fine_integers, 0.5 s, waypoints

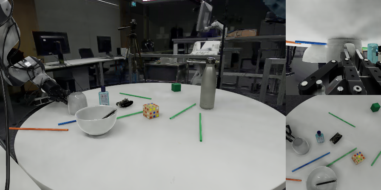R 485 287 41, 12 -90 -41, 99 14 -1, 14. Camera 54 -564 326, 74 61 -28, 63 -78 -2
48498,28689,4098,13888,16057,-9073,1390

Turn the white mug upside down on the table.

48668,28949,3565,13981,16091,-8895,419
